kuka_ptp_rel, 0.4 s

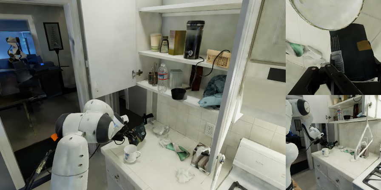R joints 33 26 0 -106 -55 141 64, 641 310 113, 54 -25 -80, -7 94 -34, 59. Camera -82 -394 895, 70 59 -39, 64 -77 0

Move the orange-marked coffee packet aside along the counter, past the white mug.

PTP_REL {A1 2.11, A2 2.92, A3 0.54, A4 3.04, A5 1.26, A6 -2.73, A7 1.77}
GRIP(19.0)
